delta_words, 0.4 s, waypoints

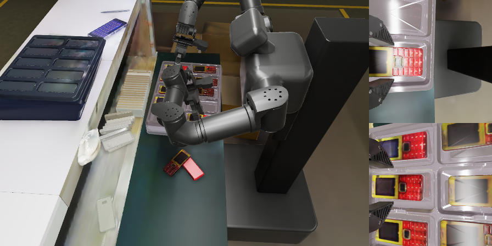R -52 907 1162, -25 97 5, -12 1 -99, 61. L 79 952 853, 33 94 -11, -12 -7 -99, 60. Camera 1032, 0 76 65, 100 0 0

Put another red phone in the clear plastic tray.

R right 0 tipaway 0 close 1 L left 2 up 34 near 4 ccw 1 close 1
